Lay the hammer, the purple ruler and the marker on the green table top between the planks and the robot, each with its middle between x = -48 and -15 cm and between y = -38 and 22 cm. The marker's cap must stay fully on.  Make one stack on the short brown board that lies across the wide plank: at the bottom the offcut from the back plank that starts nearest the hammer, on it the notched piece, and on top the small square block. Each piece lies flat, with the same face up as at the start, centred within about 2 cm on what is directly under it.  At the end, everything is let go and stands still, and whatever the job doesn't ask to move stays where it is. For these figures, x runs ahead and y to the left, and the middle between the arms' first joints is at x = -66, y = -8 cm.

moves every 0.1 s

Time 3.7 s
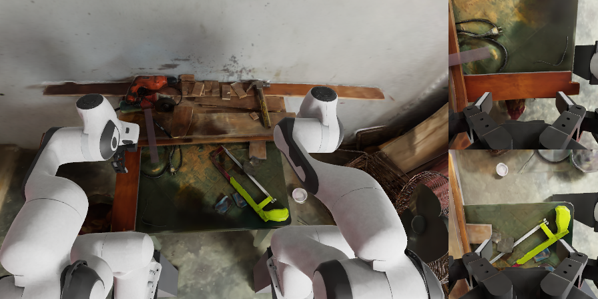C558 R568720383499600502500502400085e570637263 L412723376501600500505500400085e419637258

L502506509500507500466
L503513518500514500466
L505520527499521500470
L506526533497525501479
L506529537496527501488
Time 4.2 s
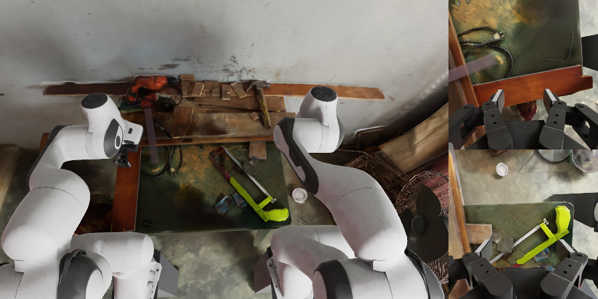C558 R568720383499600502500502400085e570637263 L414727382501600502486502401052e418635264

L505530540496527501500
L504530541496528501500
L503530541497528502500
L503529541497528502500
L504529540497528502500
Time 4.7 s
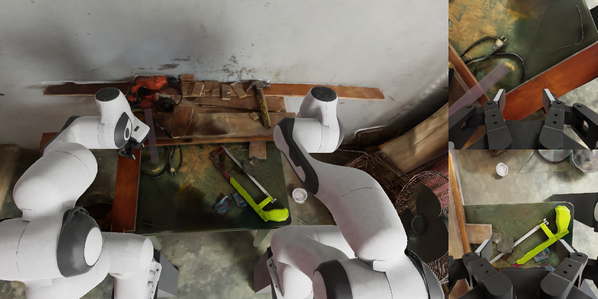C558 R568720383499600502500502400085e570637263 L416736394500600500454500411051e415630282

L504529540497528502500
L503529541497528502500
L503530541497528502500
L503530541497528502500
L503530541497528502500
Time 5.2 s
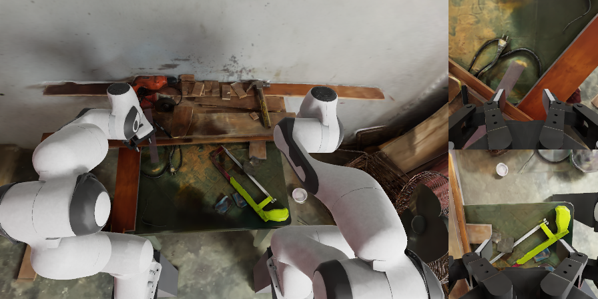C558 R568720383499600502500502400085e570637263 L418745407499600499426499432051e416630300

L503531541498528502500
L503529539498527502500
L503527536498524502500
L502524531498520502500
L501517523498514501500
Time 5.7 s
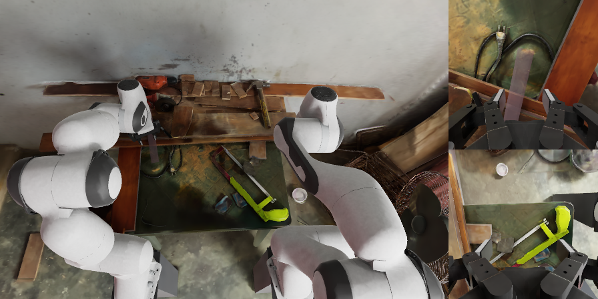C558 R568720383499600502500502400085e570637263 L419753418497600498410497456051e418632315

L501515519499512501500
L501513517499511501500
L501512515499510501500
L501512514499509501500
L502512514499508501500
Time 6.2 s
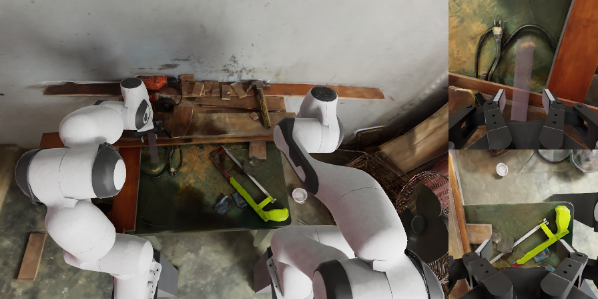C558 R568720383499600502500502400085e570637263 L419755423497600498406496467051e419634320

L502512513499508501500
L502512513499508501500
L502511511499507501500
L501510509499505501500
L501508507500504500500
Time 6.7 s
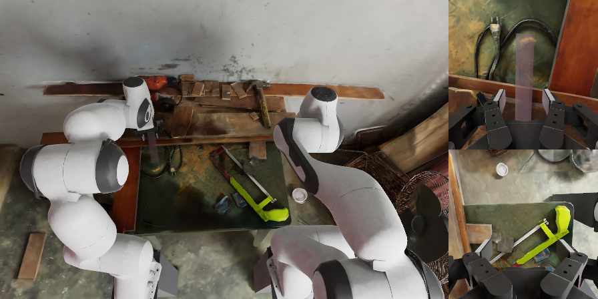C558 R568720383499600502500502400085e570637263 L420757425496600497404496473051e419635324

L501507506
L501506504
L501506504
L501505503
L501504503
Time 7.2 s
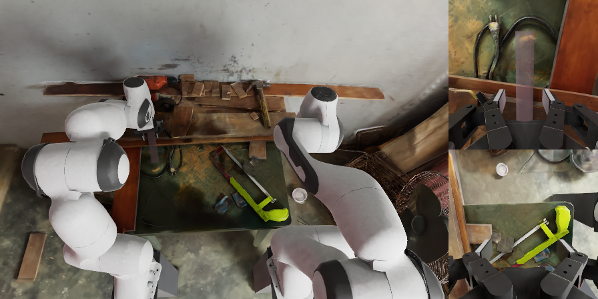C558 R568720383499600502500502400085e570637263 L420758426496600498403496475051e419635325

L501502502
hold
hold
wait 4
L498509498
L497519498
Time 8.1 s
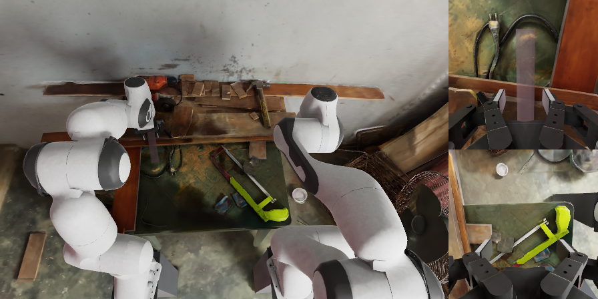C558 R568720383499600502500502400085e570637263 L420759427496600498403496475051e420636326

L496527498
L496530497
L495528496
L496519497
L496515497
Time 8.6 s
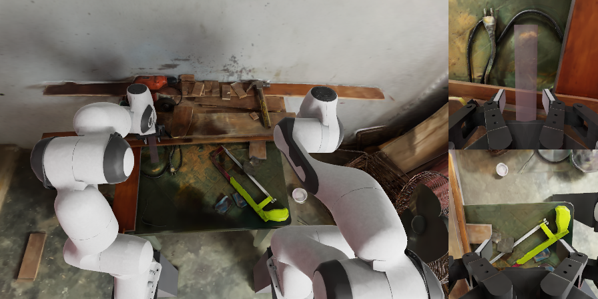C558 R568720383499600502500502400085e570637263 L419768427496600497403495476051e420638331

L496511497
L496511497
L496511497
L497511496
L497512496
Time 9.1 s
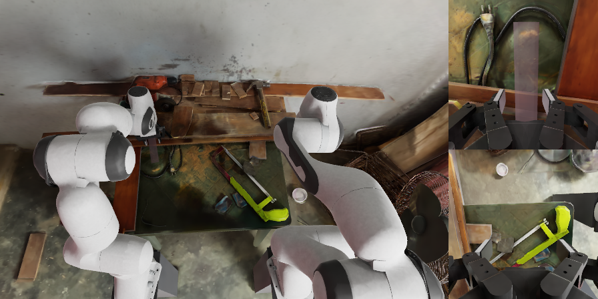C558 R568720383499600502500502400085e570637263 L419771427496600498403495476051e420639333

L497511496
L497509496
L497506497
L497504497
L497502497
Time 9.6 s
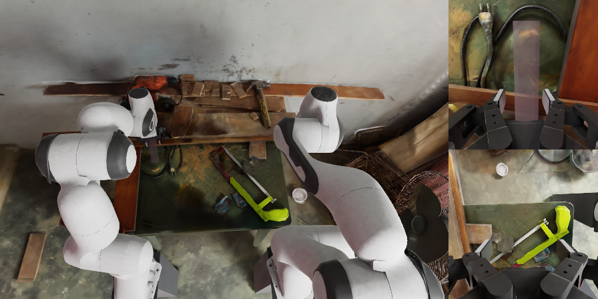C558 R568720383499600502500502400085e570637263 L419773427496600497403495476051e420640334

L497502497
L497502497
L497502497
L498501497
L500500498
L501499499
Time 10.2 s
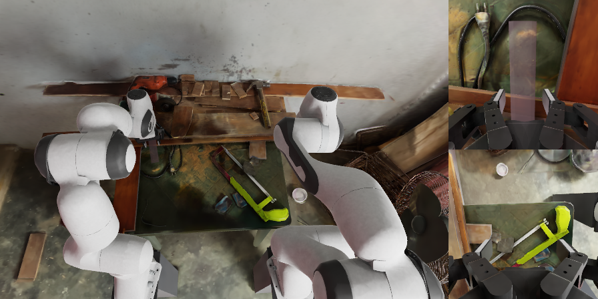C558 R568720383499600502500502400085e570637263 L418774426496600498403496475051e420640334

L502499499
L502499499
L502499499
hold
hold
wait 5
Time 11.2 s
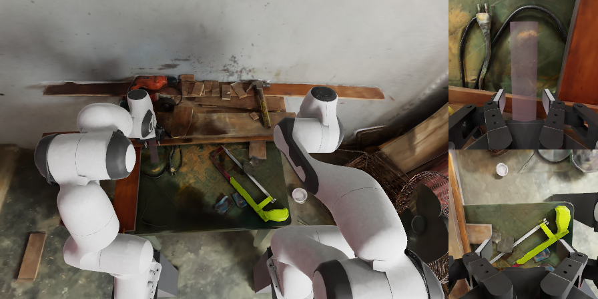C558 R568720383499600502500502400085e570637263 L419774426496600498403496475051e420640334

L500498499499500501460
L500499500499500501460
L500499499499500501460
L499499499499500501462
L499499499499500501467
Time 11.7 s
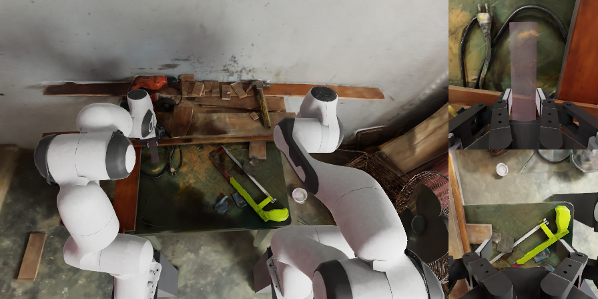C558 R568720383499600502500502400085e570637263 L419774426496600498403496475033e420640334

L499499499499500501467
L499491498499500501467
L499482496
L499470495
L499462494
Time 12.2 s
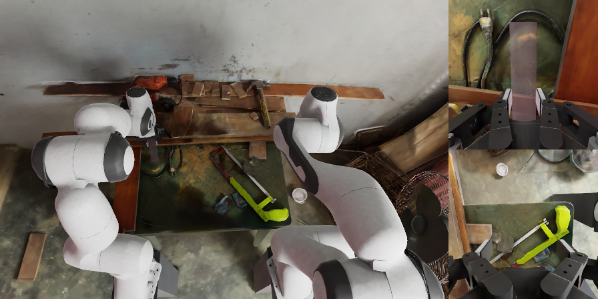C558 R568720383499600502500502400085e570637263 L419770425497600497403496475033e420639331

L499469495
L499480496
L499492497
L499500497
L499503498
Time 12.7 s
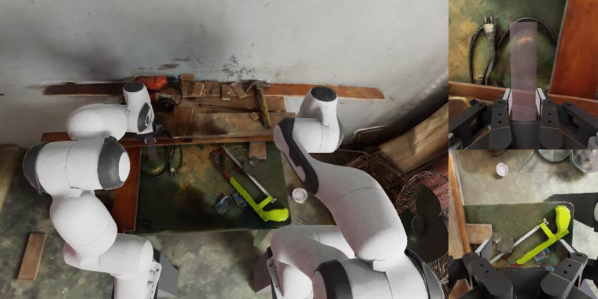C558 R568720383499600502500502400085e570637263 L419763424496600497403496476033e419636326

L500502500
L500501501
L501500502
L501500502
L500500502
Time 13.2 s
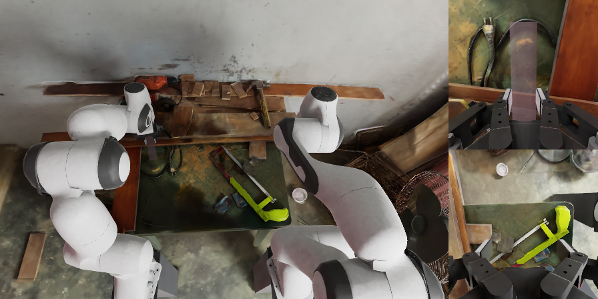C558 R568720383499600502500502400085e570637263 L419763424496600497403495475033e419636326

L500500503
L499500503
L499500503
L499489502
L500479502
L503468495500498500490
L506461487
L512470474500495500490
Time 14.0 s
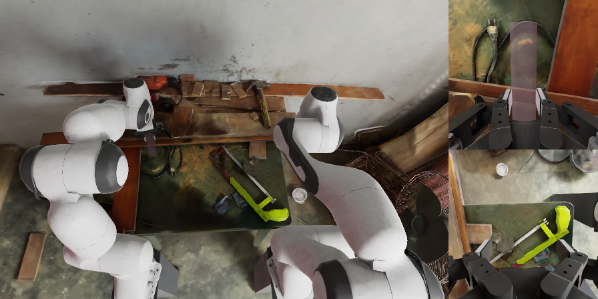C558 R568720383499600502500502400085e570637263 L420756424496600497404495474033e419634322

L517482463500492501490
L520496454499490501490
L521506449499490501490
L521509448499490501490
L520509450500490501490
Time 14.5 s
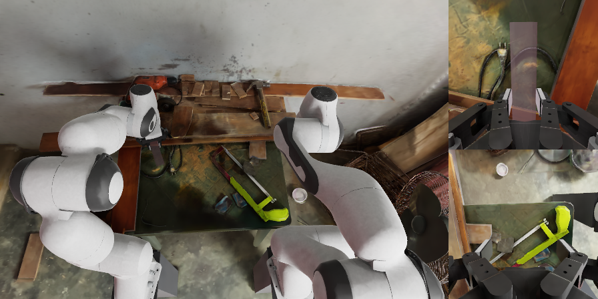C558 R568720383499600502500502400085e570637263 L427756410494600494408492462033e419631312

L519509452501490501490
L519509454502490501490
L519509454503490500490
L519509455503489500490
L520509455503489500490
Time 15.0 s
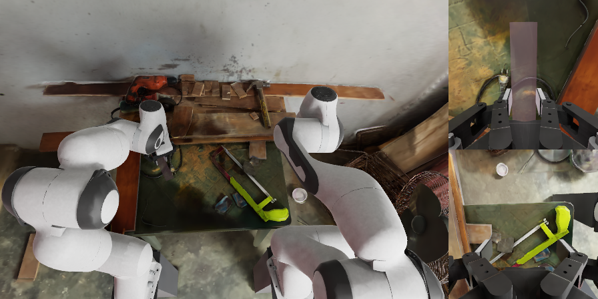C558 R568720383499600502500502400085e570637263 L435760395493599492414490450033e419630304

L520509455503489500490
L521510455503489500490
L521511455502489500490
L521512455502489499490
L521513456502489499490
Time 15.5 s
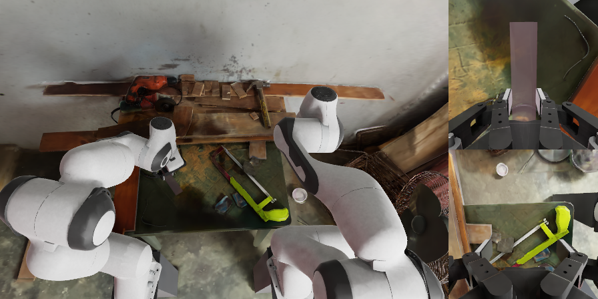C558 R568720383499600502500502400085e570637263 L443764379491599491422487439033e420629297

L521513456502488498490
L521514456502488498490
L521515457502488499490
L521516457502488499490
L520518459502488499490
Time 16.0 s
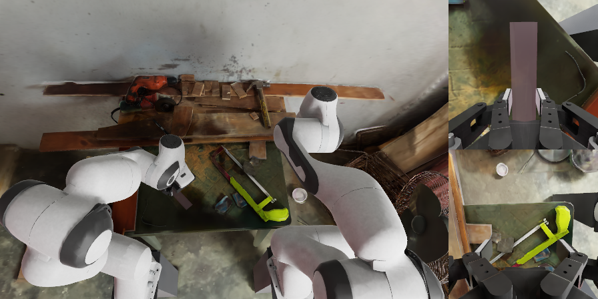C558 R568720383499600502500502400085e570637263 L451770365490599490431486429033e420629292

L519519460502488499490
L517525464502488499490
L514528469501488499490
L510524478501491498490
L506527486500493498490
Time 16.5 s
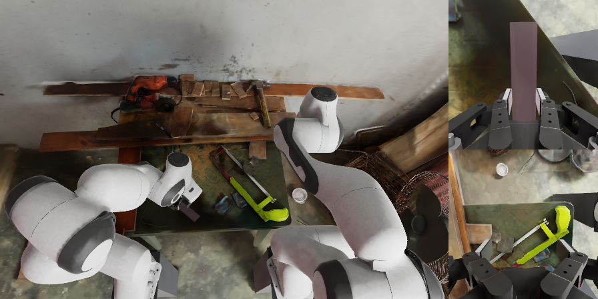C558 R568720383499600502500502400085e570637263 L456778354490599490440486421033e423629293

L505527492500494498490
L504528495500495498490
L503523496499496499490
L502521497
L501518499
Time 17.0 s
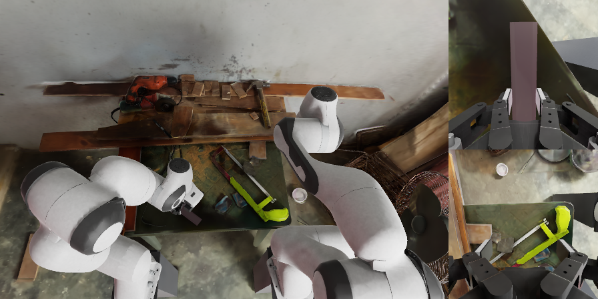C558 R568720383499600502500502400085e570637263 L457785351492599489444486419033e426630301

L501516502
L501515502
L501515503
L502515503
L502514503
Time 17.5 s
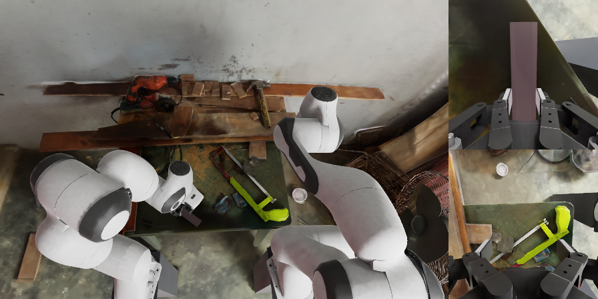C558 R568720383499600502500502400085e570637263 L457789351491599489444486418033e428631306

L502511503
L502508503
L502506503
L502505503
L501504503
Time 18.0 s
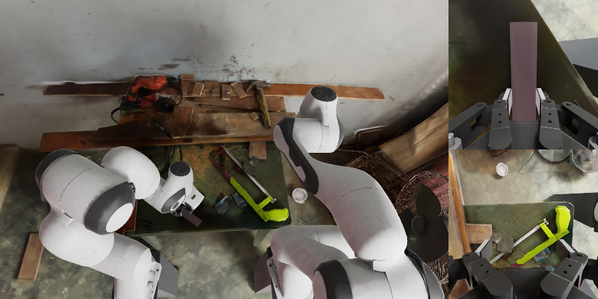C558 R568720383499600502500502400085e570637263 L457791351492599489444486418033e429632310

L501503501
hold
hold
hold
hold
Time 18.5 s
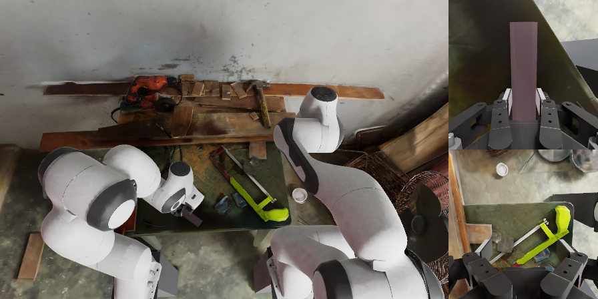C558 R568720383499600502500502400085e570637263 L458792352492599489444486418033e429632311

hold
L499499500501500500521
L499499500501500500521
L499499500500500500521
L499499499500500500514
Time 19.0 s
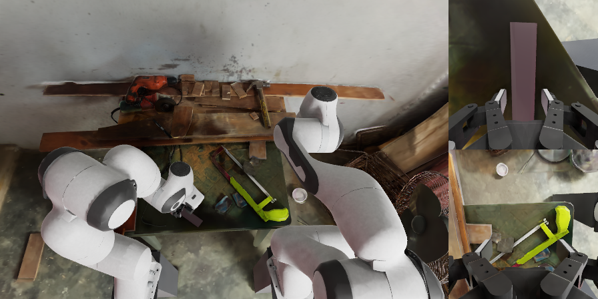C558 R568720383499600502500502400085e570637263 L458792352492599489444487418051e429632311

L499499499500500500505
hold
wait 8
L499488502
L498478504
L495471514
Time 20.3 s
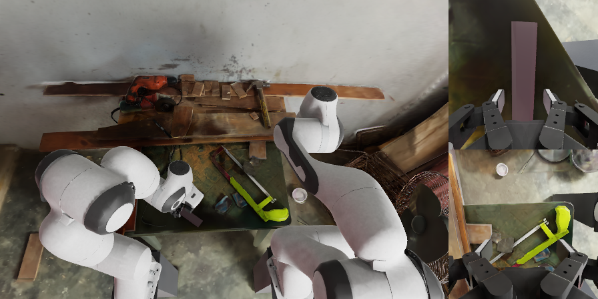C558 R568720383499600502500502400085e570637263 L457790353493599489446487417054e428631308

L493468524
L491471534500503500500
L488476541500503500500
L487482545499504500500
L486487546499505500500
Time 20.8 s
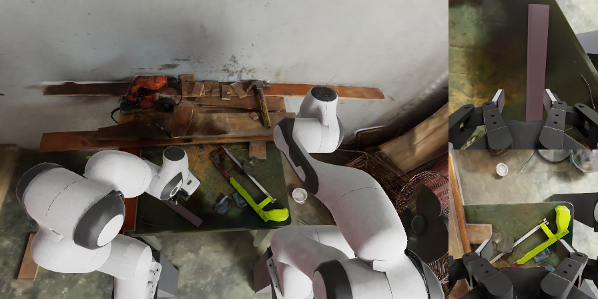C558 R568720383499600502500502400085e570637263 L454780364494599492445490417054e425630301

L485489546498506500500
L486491547498506500500
L486493547498506501500
L487494548497506501500
L487496548497506501500
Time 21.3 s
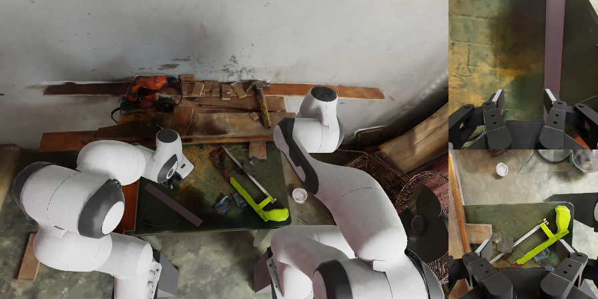C558 R568720383499600502500502400085e570637263 L449774380495600495441493419054e423630305

L487496549497505501500
L486497549497505501500
L485497550497506501500
L485497550497506501500
L485497550498506502500
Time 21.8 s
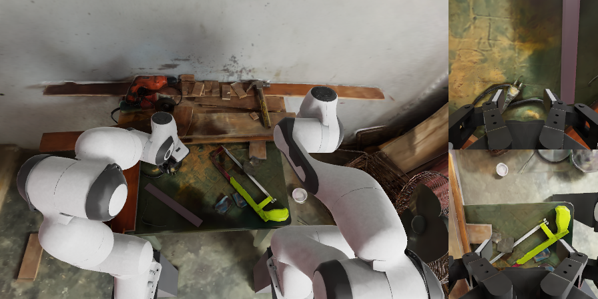C558 R568720383499600502500502400085e570637263 L444769396496600496438494422054e423631312

L485497550498506502500
L485497550498506502500
L484497550497506501500
L483497551497505501500
L483498551497505501500
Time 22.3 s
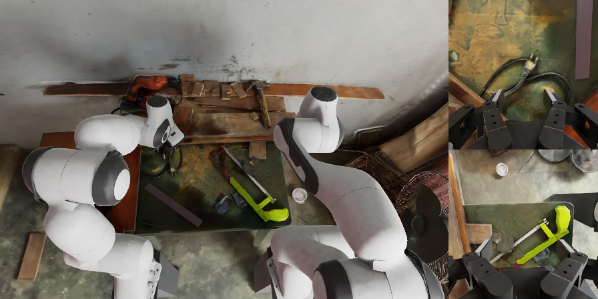C558 R568720383499600502500502400085e570637263 L440765412496600497435495424054e422633319

L484498552497505501500
L484498552498506501500
L484498552498506501500
L484499551498506501500
L484499551497505501500
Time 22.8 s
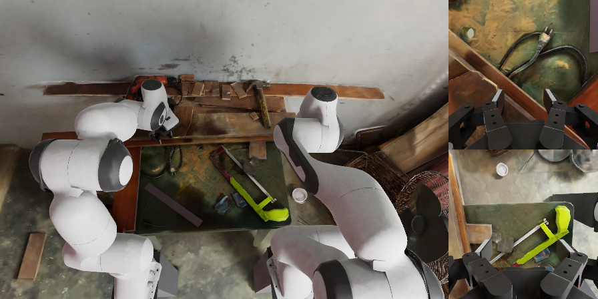C558 R568720383499600502500502400085e570637263 L435760428497600499432497427054e421637327

L485500549497505501500
L486501545497505501500
L487502539497504501500
L490505528497504502500
L491506524497503501500
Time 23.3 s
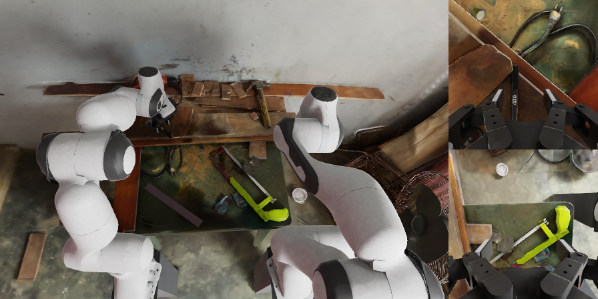C558 R568720383499600502500502400085e570637263 L431757440497600499430497428054e420640335

L492506521497503501500
L491505520498503501500
L491505519498503501500
L491506518497503501500
L491506517497503502500
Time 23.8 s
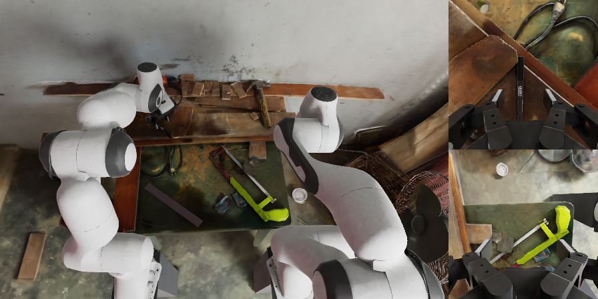C558 R568720383499600502500502400085e570637263 L430756444497600499429498429054e420642337

L492506517497503502500
L492506516497503501500
L492507513498503501500
L493508510498502501500
L493509508497502501500
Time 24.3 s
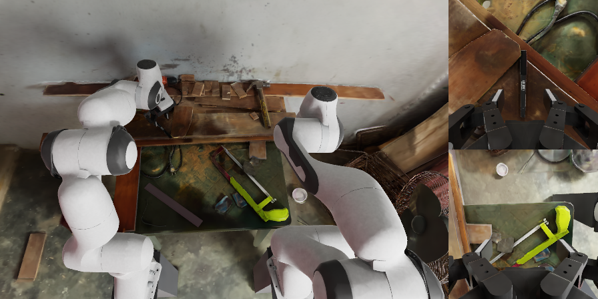C558 R568720383499600502500502400085e570637263 L429756447497600499429498430054e420643339

L494508507497502502500
L494508507497502502500
L494508507498502501500
L495507506498502501500
L496506505
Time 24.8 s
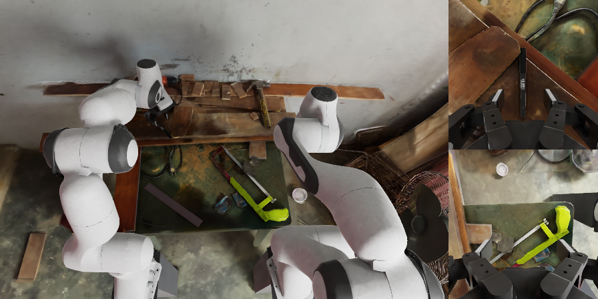C558 R568720383499600502500502400085e570637263 L428757448497600498428496431054e420644341

L498503503
hold
hold
L500498498
L500498498
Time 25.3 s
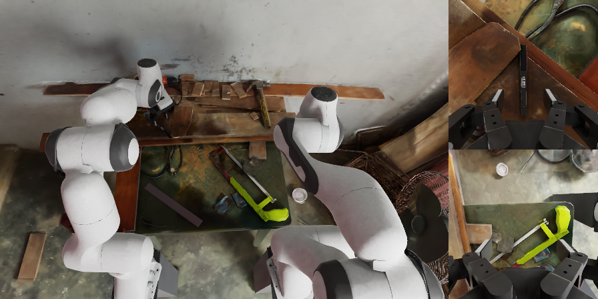C558 R568720383499600502500502400085e570637263 L428758449496600497428495431054e420646343

L500498497
L500498497
L500499497
L500499497
L500499497
L500499497
L500508498500500500478
L500518498500499501478
L500526498501499501481
L501529501501499500491
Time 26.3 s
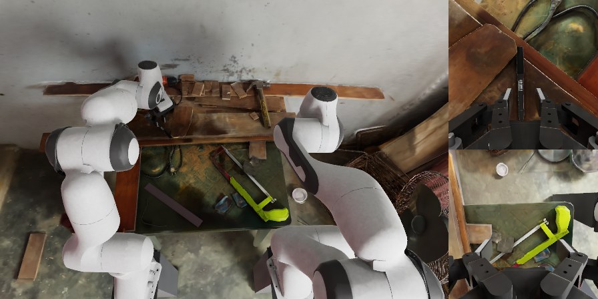C558 R568720383499600502500502400085e570637263 L427761448496600496427494432031e420646343

L501530504
L501523506
L501520507503498500500
L501517507503498500500
L500516507503498500500
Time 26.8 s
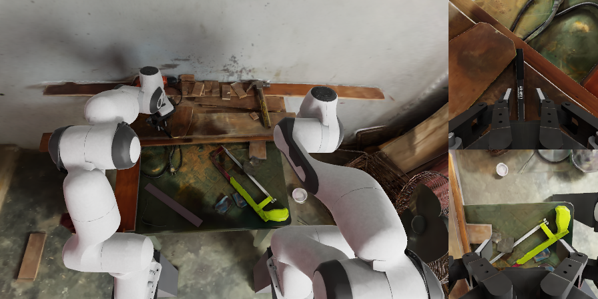C558 R568720383499600502500502400085e570637263 L428767447496600495427494432031e420648345

L500516506502498500500
L500516506502498500500
L500517506503498500500
L500516507503498500500
L500514507503498500500
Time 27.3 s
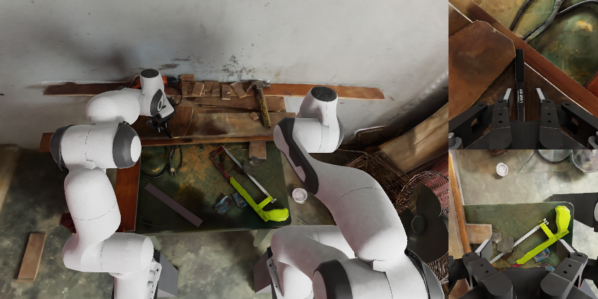C558 R568720383499600502500502400085e570637263 L427770447496600495427494432031e420649346

L500511507502498500500
L500509507502498500500
L500508507503498500500
L500507507503498500500
L500507507503498500500
